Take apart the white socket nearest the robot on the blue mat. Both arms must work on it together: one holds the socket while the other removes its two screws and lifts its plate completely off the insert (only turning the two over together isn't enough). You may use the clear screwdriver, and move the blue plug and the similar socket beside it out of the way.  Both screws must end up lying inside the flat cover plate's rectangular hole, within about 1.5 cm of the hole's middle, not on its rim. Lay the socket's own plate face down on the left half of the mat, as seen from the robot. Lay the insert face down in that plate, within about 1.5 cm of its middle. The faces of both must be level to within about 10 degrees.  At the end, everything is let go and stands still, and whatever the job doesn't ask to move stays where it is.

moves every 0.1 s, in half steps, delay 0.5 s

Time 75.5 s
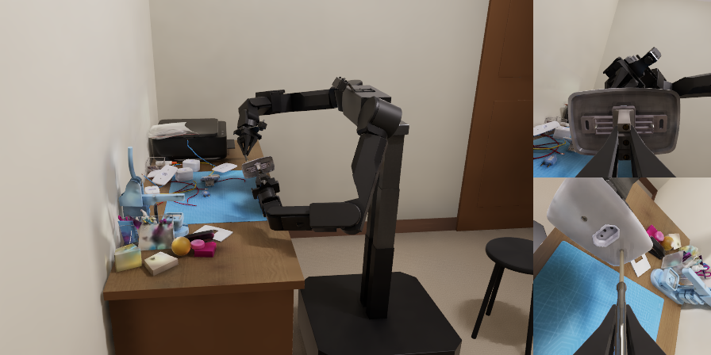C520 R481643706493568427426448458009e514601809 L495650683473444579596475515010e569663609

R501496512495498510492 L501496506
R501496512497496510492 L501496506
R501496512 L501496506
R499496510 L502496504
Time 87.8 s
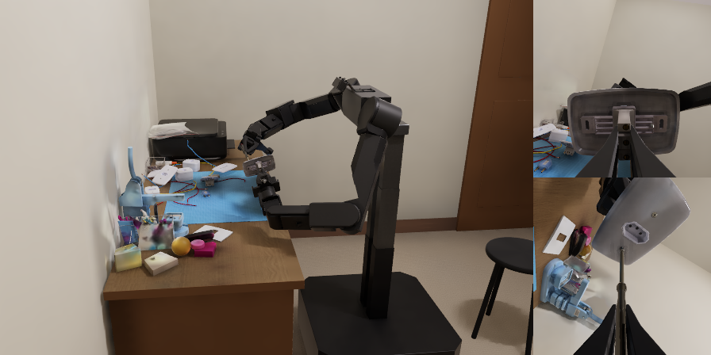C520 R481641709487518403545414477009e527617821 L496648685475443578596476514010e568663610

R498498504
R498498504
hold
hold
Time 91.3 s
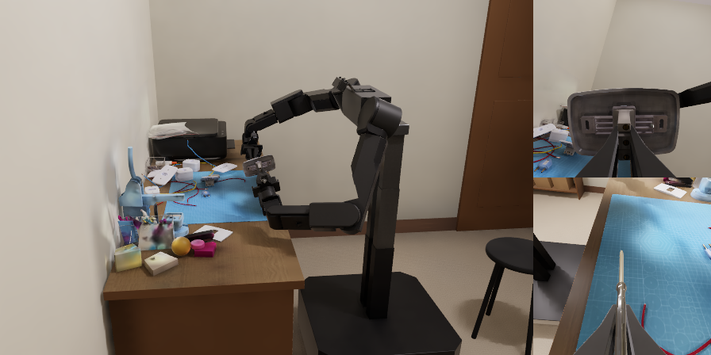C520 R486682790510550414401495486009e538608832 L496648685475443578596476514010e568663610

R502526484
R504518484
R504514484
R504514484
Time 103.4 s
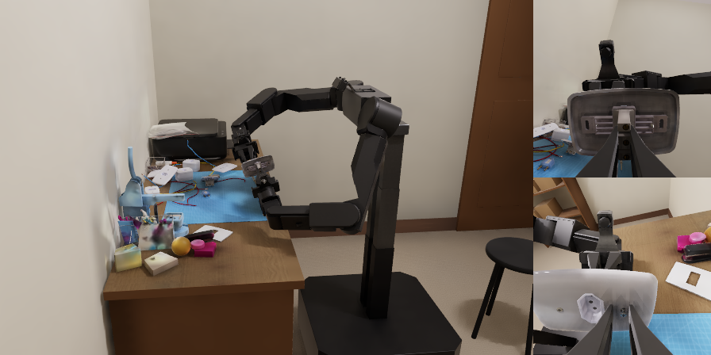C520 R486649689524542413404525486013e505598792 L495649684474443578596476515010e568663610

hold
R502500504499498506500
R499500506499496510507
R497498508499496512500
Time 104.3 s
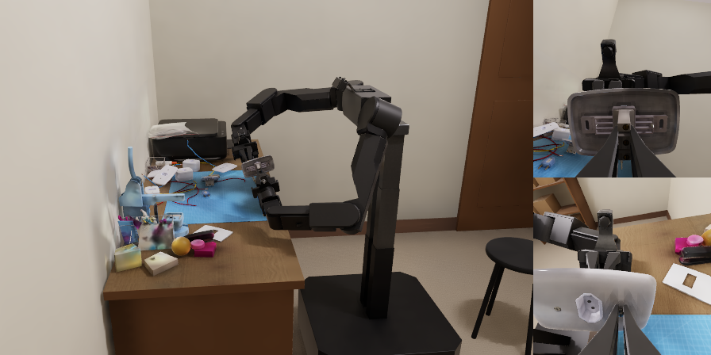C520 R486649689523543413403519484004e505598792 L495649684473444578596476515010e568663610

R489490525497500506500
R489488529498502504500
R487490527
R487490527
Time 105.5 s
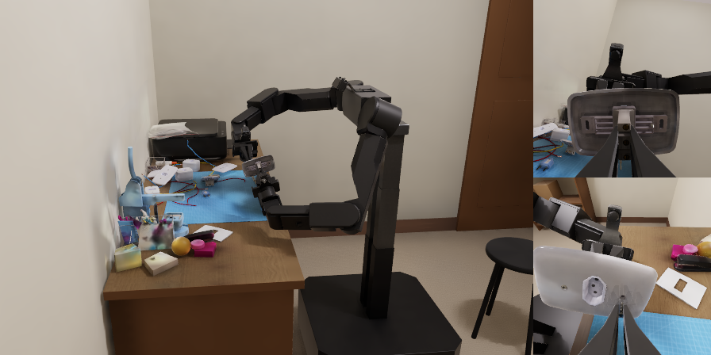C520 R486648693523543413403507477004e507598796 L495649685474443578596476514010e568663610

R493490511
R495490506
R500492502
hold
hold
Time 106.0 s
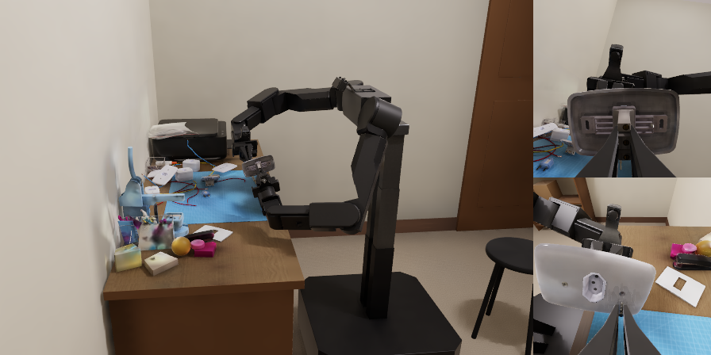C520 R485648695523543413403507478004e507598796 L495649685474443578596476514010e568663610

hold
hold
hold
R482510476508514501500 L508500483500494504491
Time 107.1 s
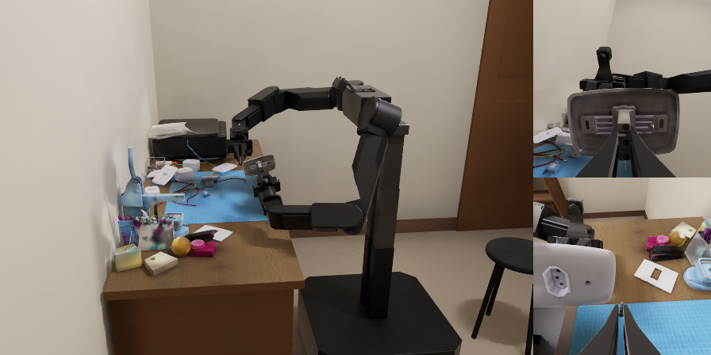C520 R474648693502549413400503500004e507597796 L497648681474443578596482519010e572664609

R469622427513530489500 L539492430496474520491
R461606426513530493500 L537490429496474520491
R463596430513526495500 L537492431496474520491
R471596433511520495500 L539494430496474520491
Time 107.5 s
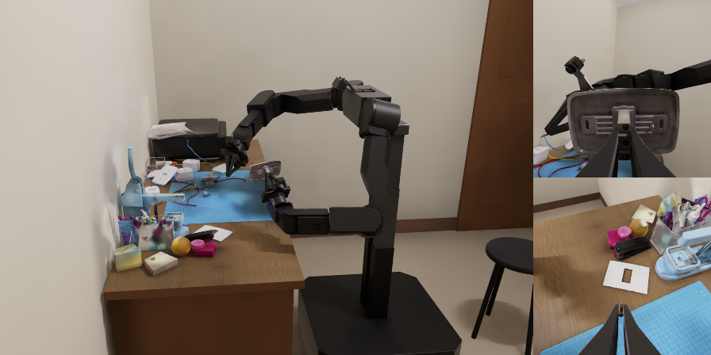C520 R465656674474560424405499531004e502601779 L503648667467440573593495537010e586666605

R475590445506512497500 L524498458495486510491
R474580455504506498500e529546408 L511498487
R482552478504504498500 L504496500
R495530493500508496500 L504496498
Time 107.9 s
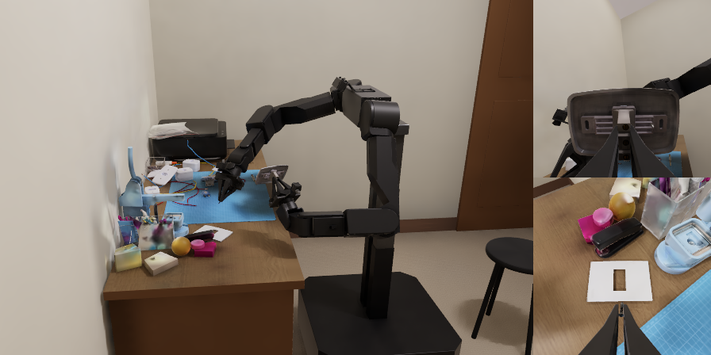C520 R457675661463567436414500551004e501613759 L510647653463436567583509554010e599666603

R502512496 L502498498
R511510491 L502498498
R513510489
R513510489
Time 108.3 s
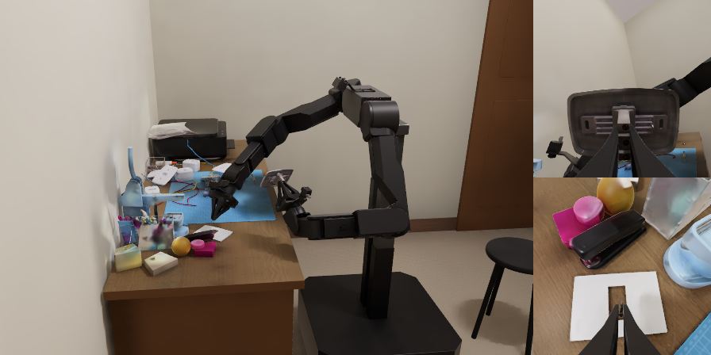C520 R451689652460570442417498555004e504620742 L513647646461435565578514561010e606665602

R513510491
R511510491
R509504491
R505500492
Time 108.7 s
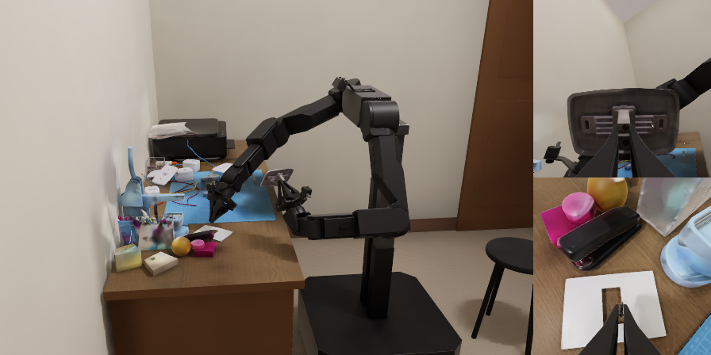C520 R450690652459570442418498557004e505621740 L514647647461435565578514561010e606665602

R502498496
hold
hold
R502508496
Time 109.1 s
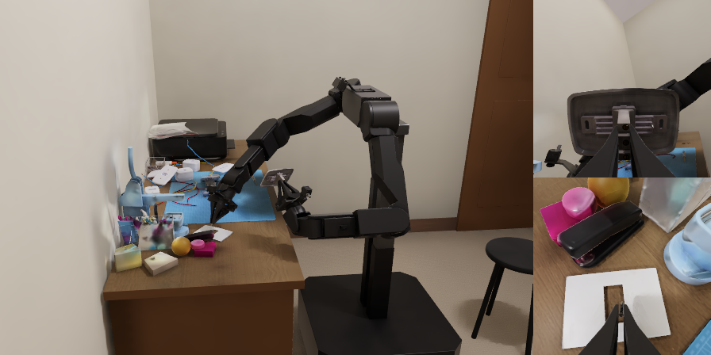C520 R451691652459571442418499557004e506622740 L514647646461435565578515561010e606665602

R505516492
R507524493
R506524497
R502518500
R498516502
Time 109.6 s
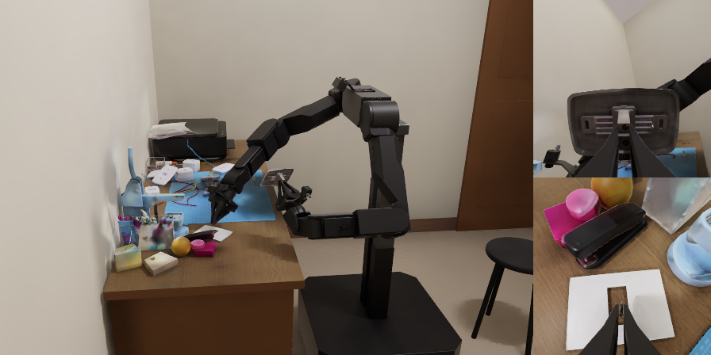C520 R452691651459571442418499557004e506622739 L514647646461435565578515561010e606665602

R498518502
R500520502
R500518504
R500510504
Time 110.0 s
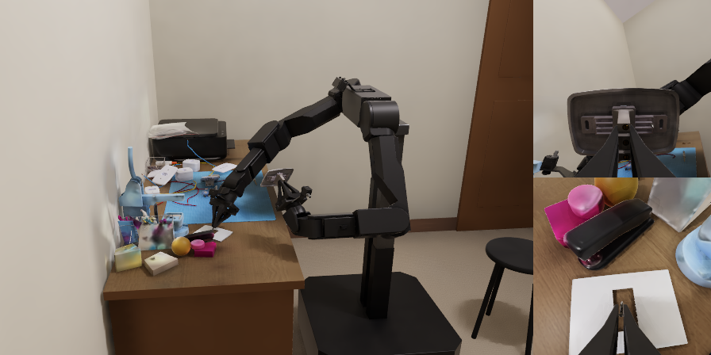C520 R453694649459570442418500557004e507624737 L514647646461435565578515561010e606665602

R500506504
R500504502
R500504502
R500504504
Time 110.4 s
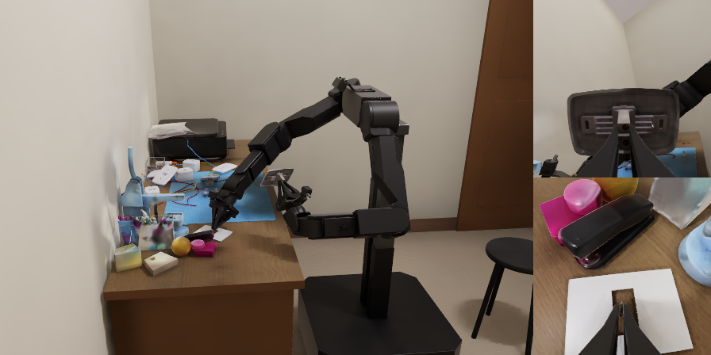C520 R453696649459570441418501558004e508625735 L514647646461435565578515561010e606665602

R500504502
hold
R500502502502500500514
R502500500500498500508
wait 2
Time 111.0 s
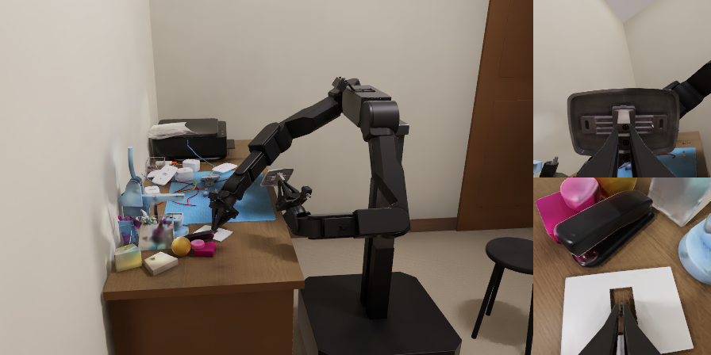C520 R452697649459570442418500558004e508625735 L514647646461435565578515561010e606665602

R500490502
R500482500
R498466502
R498456502
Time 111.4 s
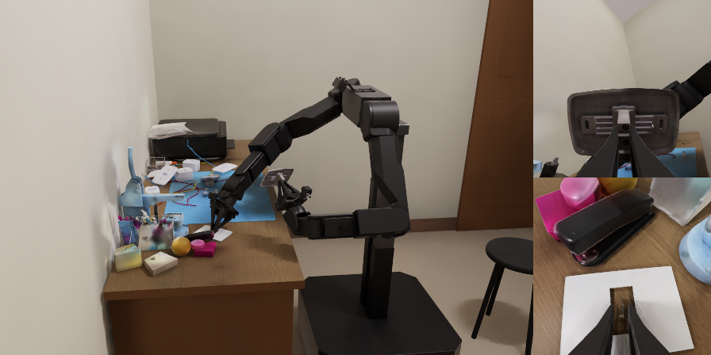C520 R452697649459570442418500557013e508625735 L514647646461435565578515561010e606665602

R487444507
R476442518
R476458518
R482476514
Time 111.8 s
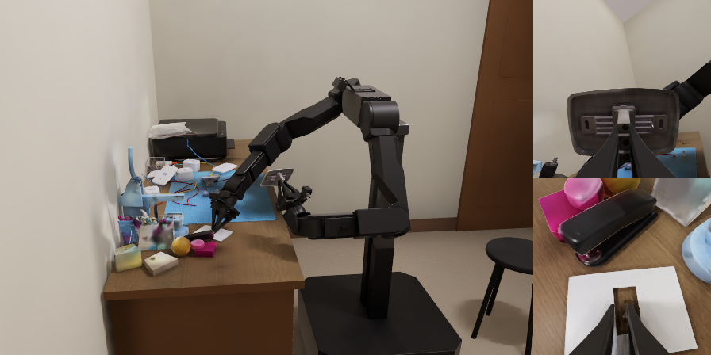C520 R454697649460571442418500557013e508625735 L514647646461435565578515561010e606665602

R487488513
R489488513
R489488513
R487490513
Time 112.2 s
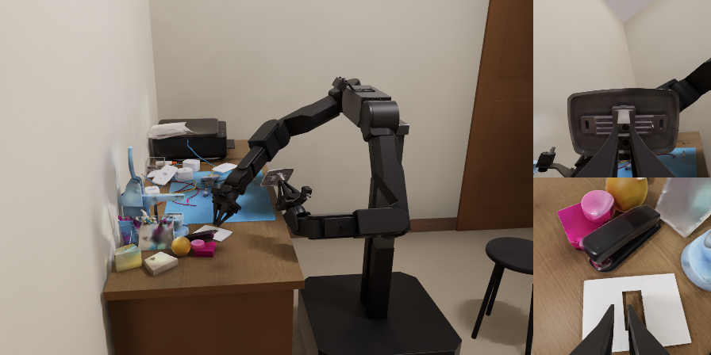C520 R455690648460571442417499555013e506622737 L514647646461435565578515561010e606665602

R487492509
R494494503
hold
hold
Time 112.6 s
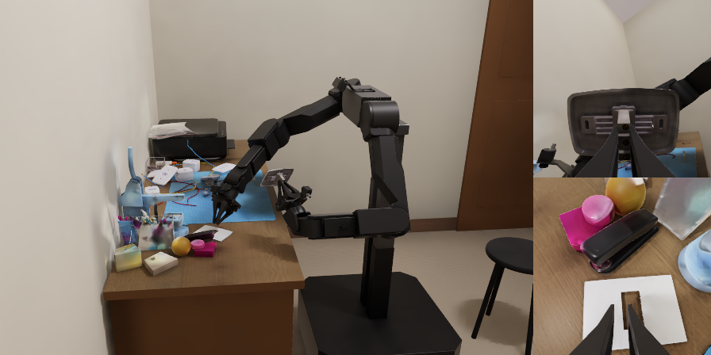C520 R455689648460571441417499555013e506621738 L514647646461435565578515561010e606665602

hold
R505478511500502500515
R512454519502502500515
R525426535498494502509 L495502514502506496491
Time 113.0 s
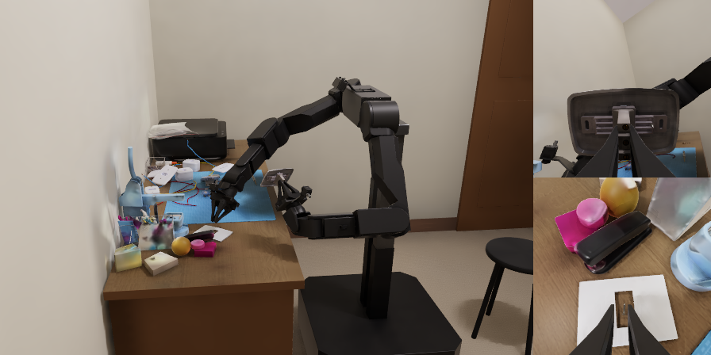C520 R453688649459570442417499556013e505621739 L514647646461435565578515561010e606665602

R534414546496490504500 L487502529503510492491
R540442578493482505500 L477504548503516488491
R542470601491476507500e504504643 L472506559506522484491
R540496623493478507500e519516651 L467508565508522483491
R540506625489480505500 L467512567506522482491
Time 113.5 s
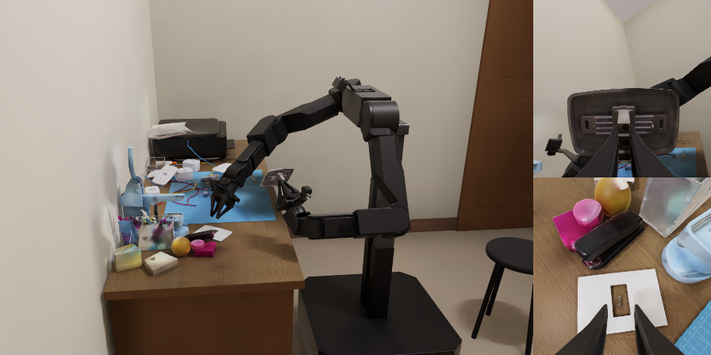C520 R454683653458571444419498558026e504618746 L514647646461435565578515561010e605665602

R548512617491476505500 L469512567506522482491
R546512617493476505500 L467510565506522482491
R542514621495478506500 L467512567508522483491
R537516626495480506500e557502608 L467512569506522482491
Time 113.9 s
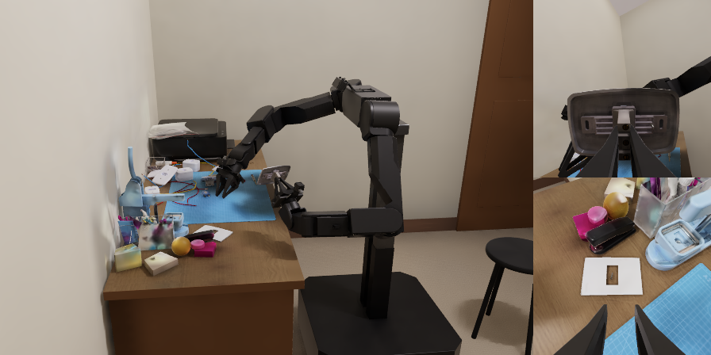C520 R458670671461566436413495549026e502613770 L510647655463439570585507551010e599665602

R536516626495480506500e562502601 L467512569506524482491
R534520626494482501500 L469512569506524482491
R532522626496482502500 L465512569506522482491
R523524627496486502500 L469512571504522482491
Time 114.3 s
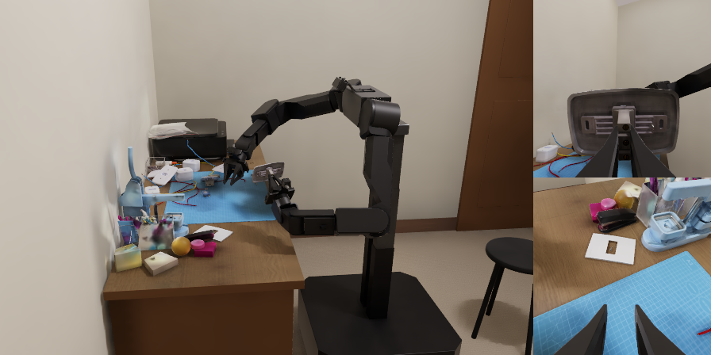C520 R464668695469558425406493534026e509611796 L505648667467441574592495538010e589666605

R519532635498488498500 L479510546503514488491
R518540639503490494500 L492506523500506496491
R518544637503490492500e542504538 L497506508
R521542635501490494500e539508532 L499506508
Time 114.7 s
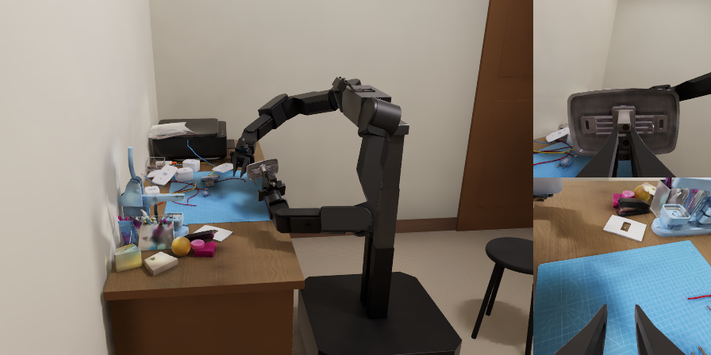C520 R472668720480553418402490517026e520609816 L499650678472443577596483522010e577666608

R515540632499494494500 L499504508
R519538635501492492500 L499504508
R519536633501490492500 L499502506
R521538633501490492500 L499500506
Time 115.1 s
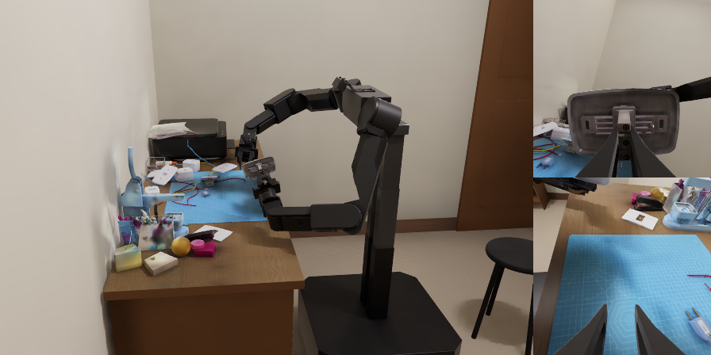C520 R479671744493550414401490502026e530605826 L496650685475444579596477515010e570665611

R515566614503490488500 L498500504
R508594599508490485500 L500498504
R499574548507494489500e462542460
R498546496505498492500
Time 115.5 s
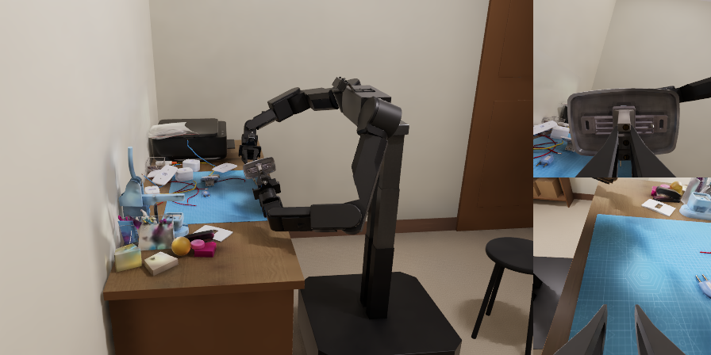C520 R484675769505547412401492490026e535605831 L496651685474444579596476514010e570665611

R504516484
R503512488
R505512488
R505512488
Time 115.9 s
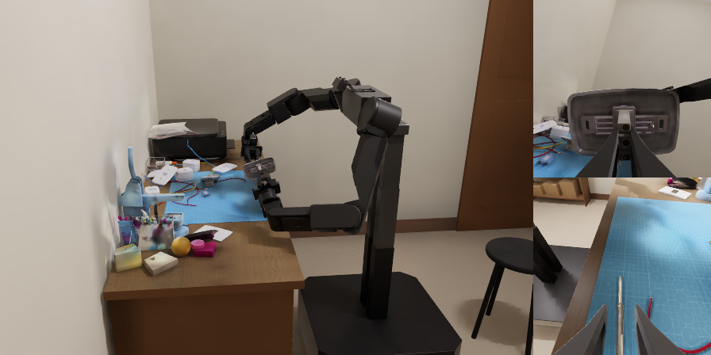C520 R487685793515547413402498482026e533606829 L496651686474444579596476514010e570666612

R505512488
R503510490
R500506498
hold
hold
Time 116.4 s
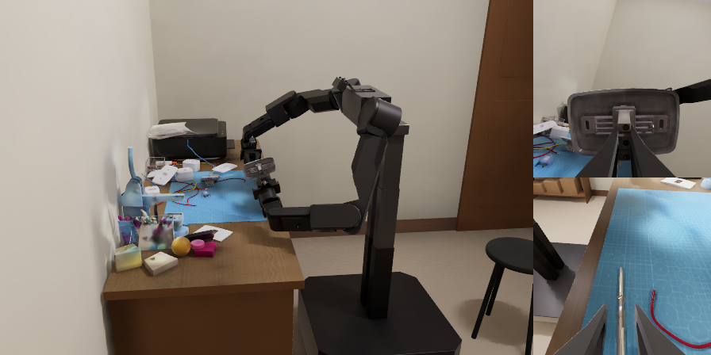C520 R487687793515548413402499482026e531609827 L496651686474444579596476514010e570665612

hold
hold
R502510498
R500518498
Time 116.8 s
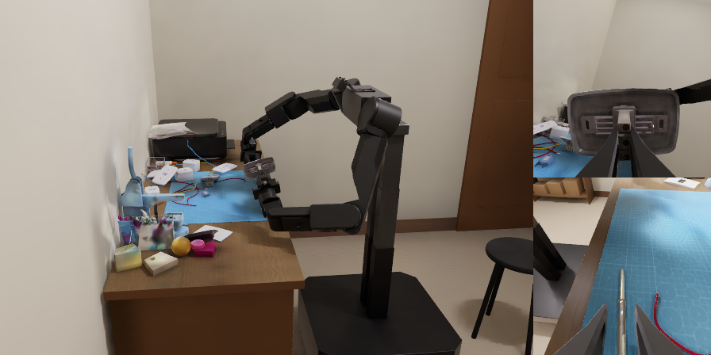C520 R487689791517547413402500481026e530610826 L496651686474444579596476514010e570666612

R500524496500502500500
R500522498
R500516500
R498510500
R496510498
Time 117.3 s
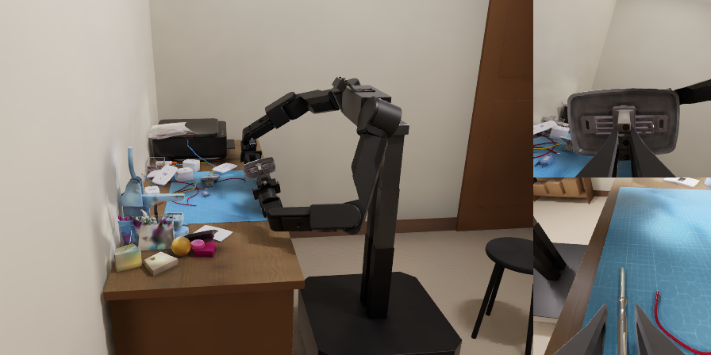C520 R488690792517547414402500481026e530610826 L496651686474444579596476514010e570666612

R498514498
R498516498
R498510498
R498502500
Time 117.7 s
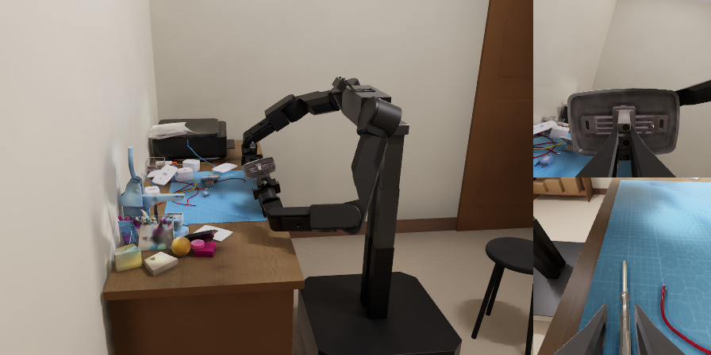C520 R488694792517548414402501481026e529613824 L496651686474444579596476514010e570666612

hold
hold
hold
R498504502
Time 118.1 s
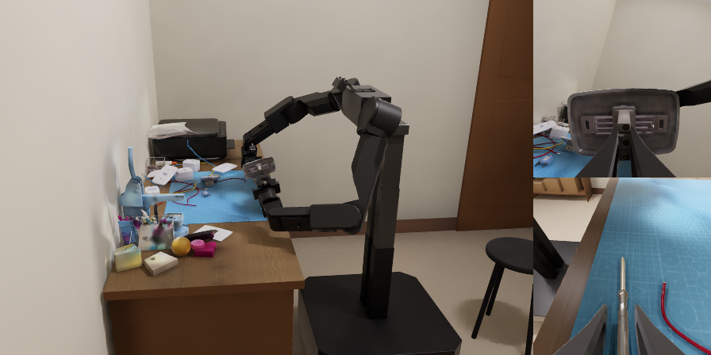C520 R488696791516548414402500482026e528615823 L496651686474444579596476514010e570666612

R496508504
R498514502
R500518500
R502514500
R504516502
R502516502
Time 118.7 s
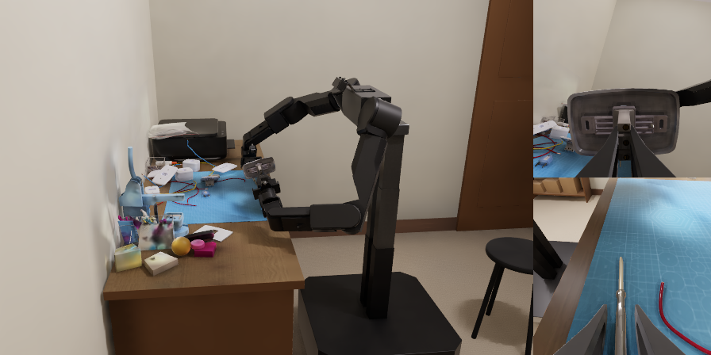C520 R487696791515547413402499482026e528615822 L496651686474444579596476514010e570666612

R504514502
R504516500
R504520498
R500500500500500500500
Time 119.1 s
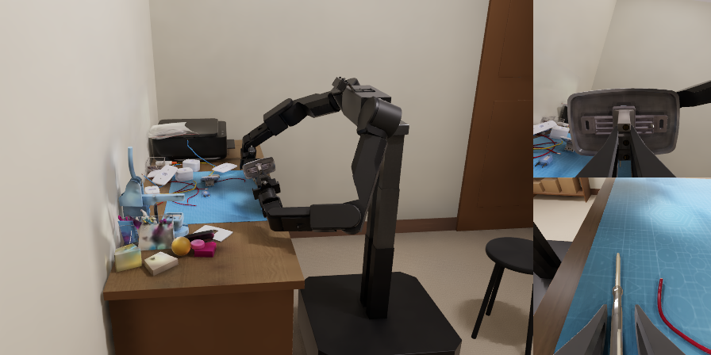C520 R486699791515547413402499482026e527617820 L496651686474444579596476514010e570666612

hold
R500498500
R500498502
R500496502
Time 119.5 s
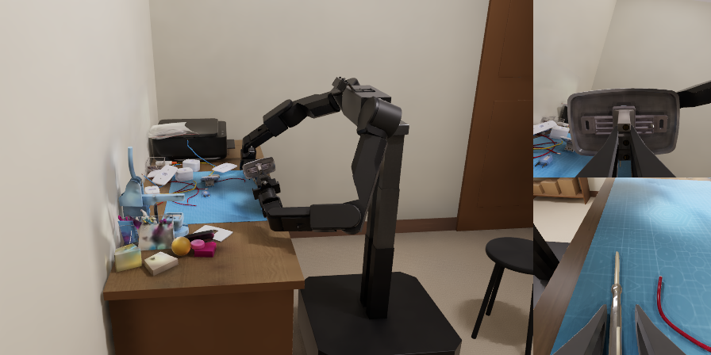C520 R486699791515545412401499483027e526618820 L496651686474444579596476514010e570666612

R502494502
R502492504
R504492502
R502492500
R502492500
R502492500
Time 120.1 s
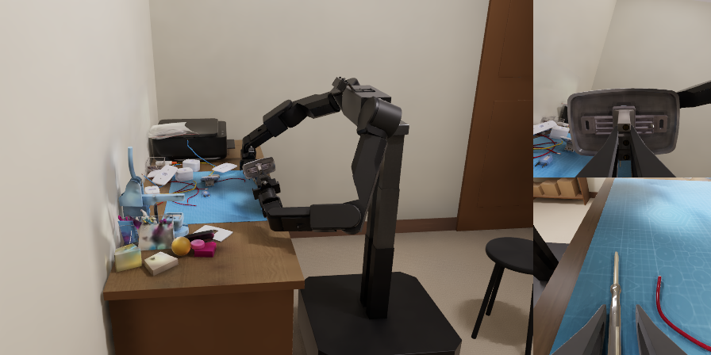C520 R486699791514545412401499483028e526619819 L496651686474444579596476514010e570666612

R508494505
R513494507
R511494507
R509494511
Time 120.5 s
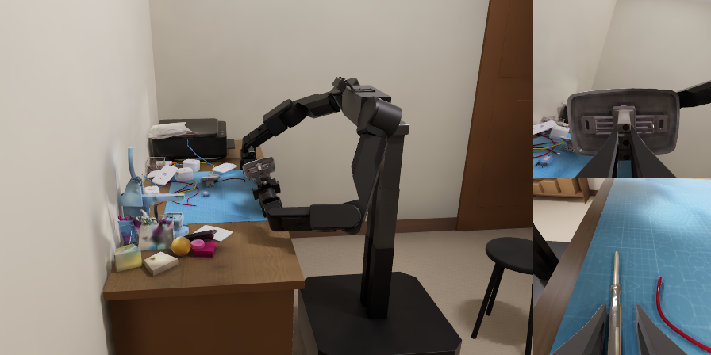C520 R486699791515546412401499483028e526618820 L496651686474444579596476514010e570666612

R507494511498502500472
R507494513498502500472
R507498513500502500487
R507498513502502500492
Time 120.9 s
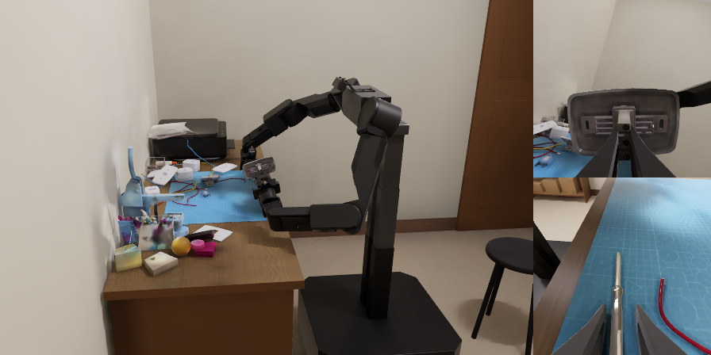C520 R487699791515546413402499482028e527618820 L496651686474444579596476514010e570666612

R505496511500502500492
R503496506498500500492
hold
hold
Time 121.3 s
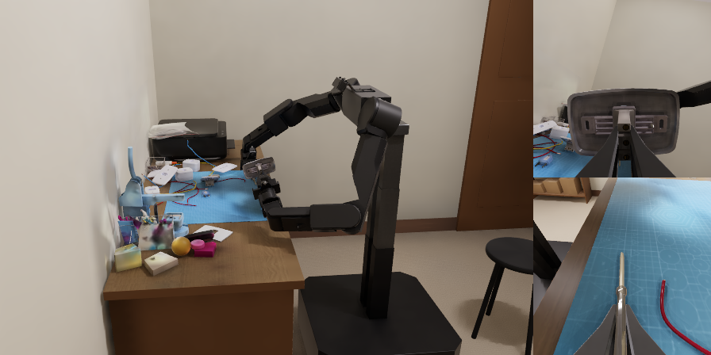C520 R487699791516546413402499482008e527618820 L496651686474444579596476514010e570666612

hold
hold
R500480500502500500492
R500458498504500500492
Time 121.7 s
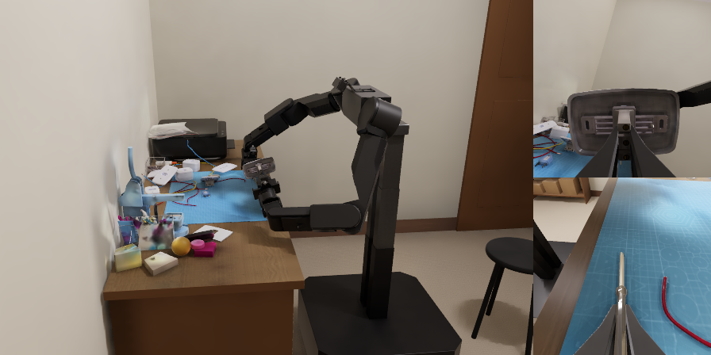C520 R488698792515546412402499482008e528617822 L496651686474444579596476514010e570666612

R499418490504498504492
R488388479505498511492
R490376437503496514492
R501384406507492513492
R511388389507486513492
R507386388505488515492
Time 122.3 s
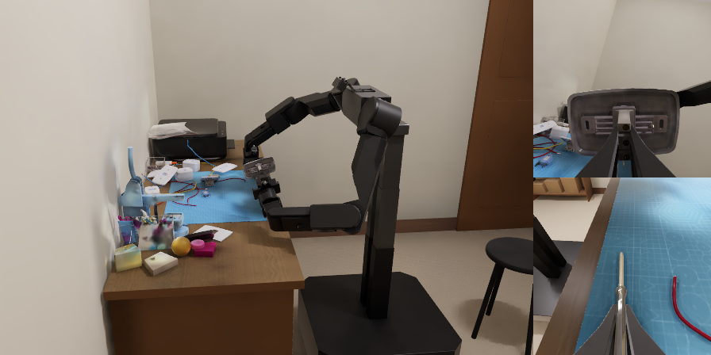C520 R490697793516549415402503483008e530614825 L496651686474444579596476514010e570666612

R508388396507490513492
R510394404511490513492
R509394406511490513492
R512396403511490513492
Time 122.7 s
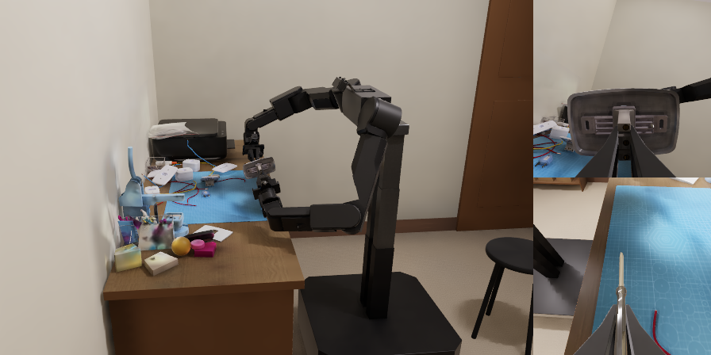C520 R490678782513557419401499484008e538603833 L496651686474444579596476514010e570666612

R518408399513490511492
R521406388513486511492
R524406382513484511492e450450455
R524408386513484511492e449450449
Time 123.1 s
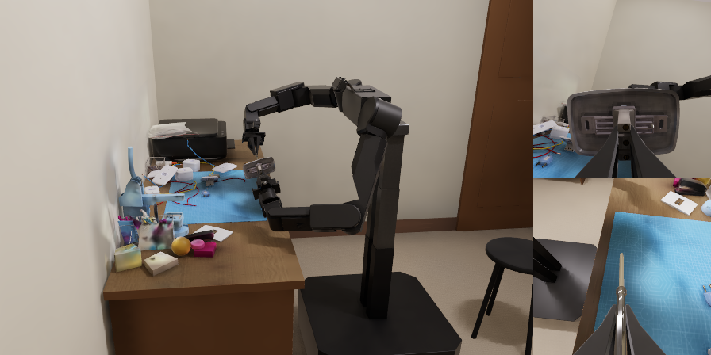C520 R490657761511563424402494481008e538596834 L496651686474444579596476514010e570666612

R527448394507488509492
R524476402505490509492
R532514419504490502492
R532530427502490500492
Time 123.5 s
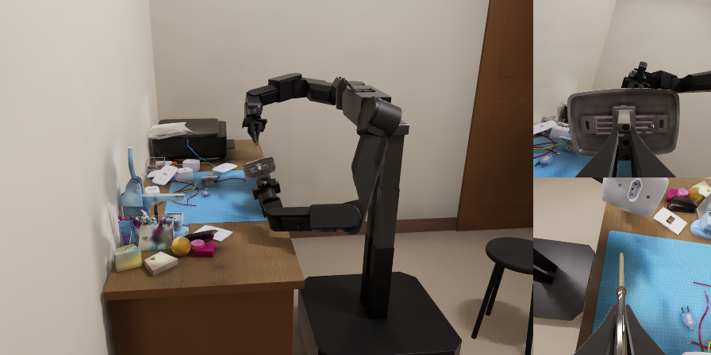C520 R491639744508571430402491480008e534585830 L496651686474444579596476514010e570666612

R525524456500492500492
R518514478500492498492e487514489
R509500491
R505500492
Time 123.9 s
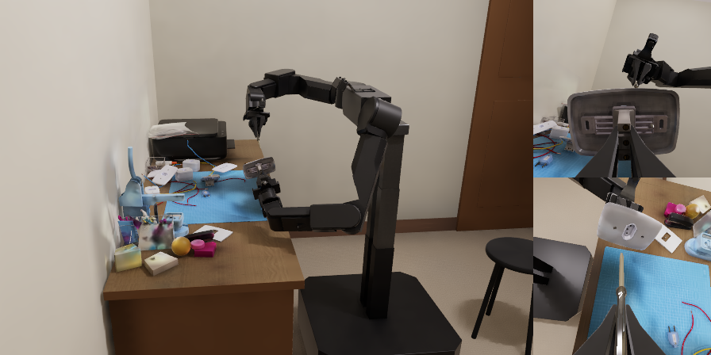C520 R493630725506575434404487477008e526580822 L496651686474444579596476514010e570666612

R503496492
R503496492
R503496492
R503498492
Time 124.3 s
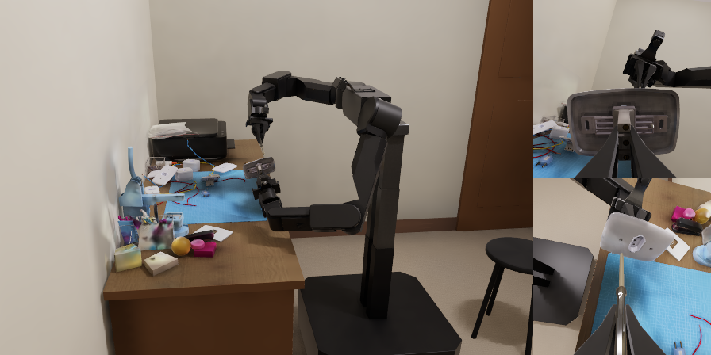C520 R496634719508575435404488474008e521582818 L496651686474444579596476514010e570666612

R503498494
hold
hold
hold
R501506492
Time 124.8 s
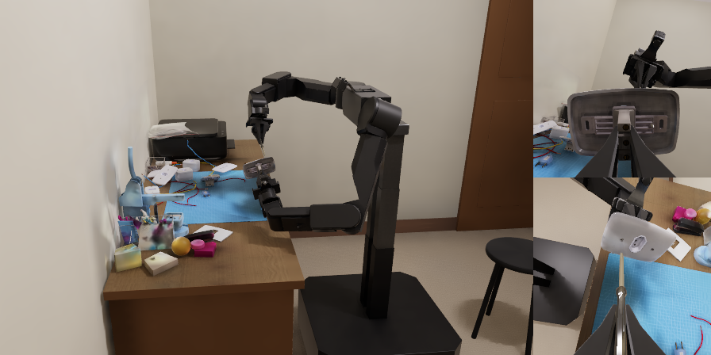C520 R497634718509575435404488474008e521582817 L496651686474444579596476514010e570666612

R499512486500500498492
R501514488
R499516490500500496492
R497518494
R497520492500500496492
R494516495
R494514495
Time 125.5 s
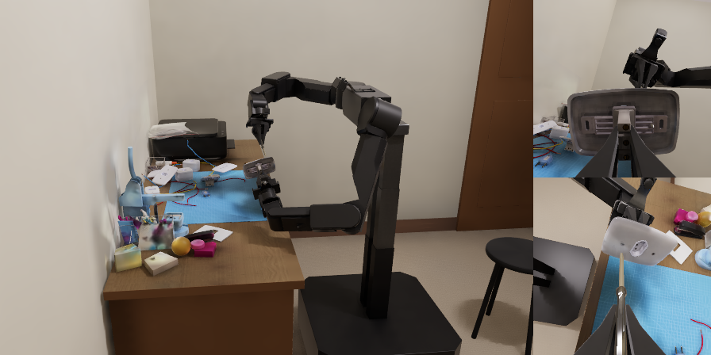C520 R497635716510575435405488472008e520583816 L496651686474444579596476514010e570666612

R497516494
R499516494
R500512496
R498508500
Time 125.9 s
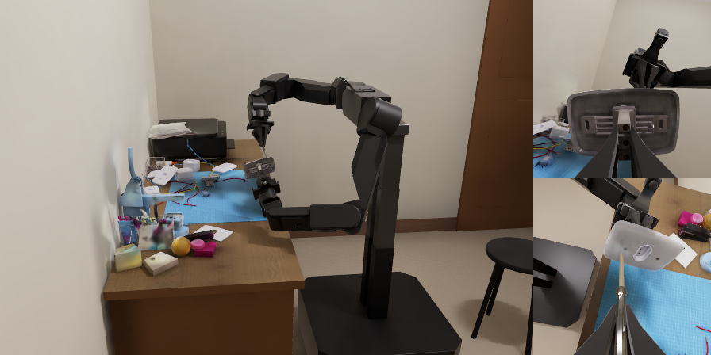C520 R498636714512575435405490471008e518584814 L496651686474444579596476514010e570666612

R498508502
R498508502
R498508502
R498506502
